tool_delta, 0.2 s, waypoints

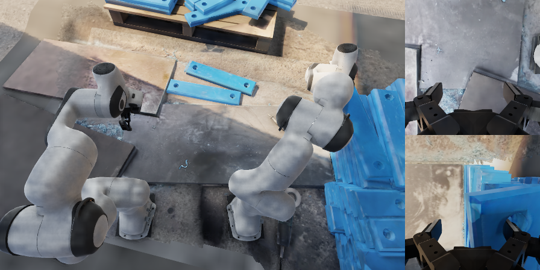R 709 901 695, 37 93 -2, 93 -37 -6, 85. L -311 849 505, -1 100 0, -4 0 -100, 85. Camera 1160, 1 89 45, 100 -2 0

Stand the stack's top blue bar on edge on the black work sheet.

R495481494500499502501 L500500500500500500501
